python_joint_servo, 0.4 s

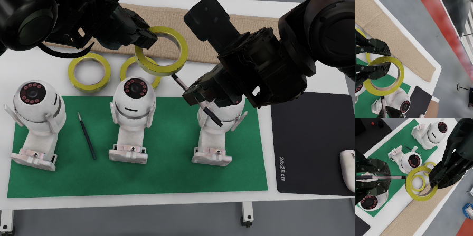R joints -81 -52 70 -107 -122 75 -40, 442 -135 225, 27 26 -93, 69 -72 0, 9. L joints -67 20 -51 -91 57 75 -4, 568 -53 234, 38 -54 -76, -82 -57 0, 16. Camera 152 -3 851, 35 -15 -93, -5 -99 14
right.servo_j([-1.421, -0.899, 1.227, -1.874, -2.122, 1.306, -0.697])
right.gripper.move(0.009)
left.servo_j([-1.169, 0.347, -0.882, -1.590, 0.989, 1.312, -0.071])
left.gripper.move(0.016)

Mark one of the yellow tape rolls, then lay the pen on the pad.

right.servo_j([-1.484, -0.925, 1.248, -1.909, -1.435, 1.373, 0.095])
right.gripper.move(0.000)
left.servo_j([-1.168, 0.347, -0.882, -1.591, 0.990, 1.312, -0.074])
left.gripper.move(0.000)
